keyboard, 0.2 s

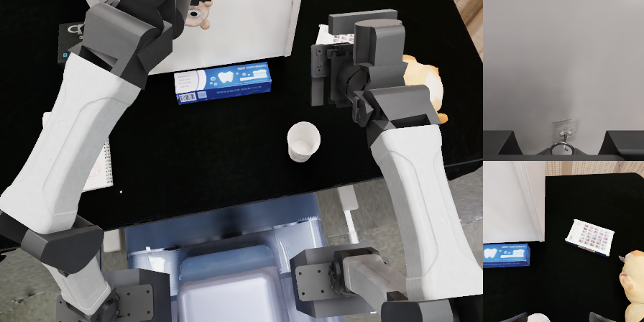R 167 614 350, -6 69 72, 100 -1 9, 74. L -86 447 463, 7 27 96, 100 -2 -7, 28. Camera 830, -2 95 32, 100 2 0

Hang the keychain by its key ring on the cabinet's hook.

L> a1 f4 w4 x2
